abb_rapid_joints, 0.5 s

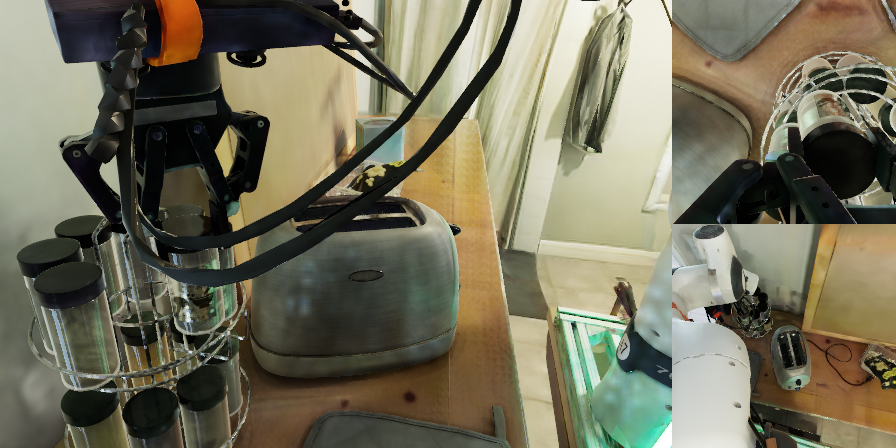R joints -30 -3 58 -112 3 108 68, 473 267 254, 0 0 -100, 64 77 0, 44. Camera 269 532 422, 27 -85 -44, -95 -30 -1
MoveAbsJ [-29.8,-3.4,57.9,-111.7,3.3,108.1,68.0], vmax, fine, tool0;
g_MoveTo 43.9;

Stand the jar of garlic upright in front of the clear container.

MoveAbsJ [-29.7,-13.3,52.9,-103.5,10.8,93.3,62.3], vmax, fine, tool0;
g_MoveTo 3.8;
